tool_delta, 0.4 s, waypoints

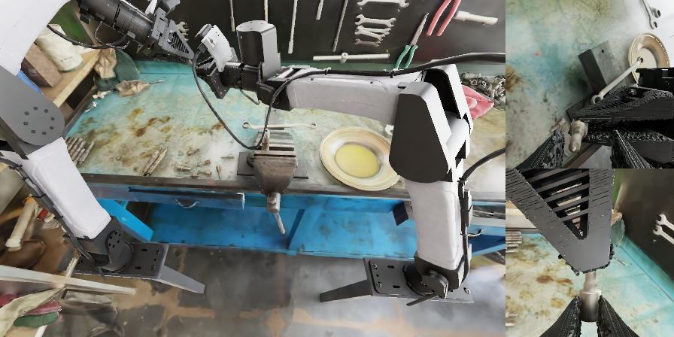R -142 293 499, -86 16 49, 46 -18 87, 13. L -166 259 501, 68 70 20, 69 -54 -48, 33. Camera 563, -2 83 56, 100 3 0

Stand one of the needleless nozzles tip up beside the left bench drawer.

R501500500499500500487 L501498500501500500467
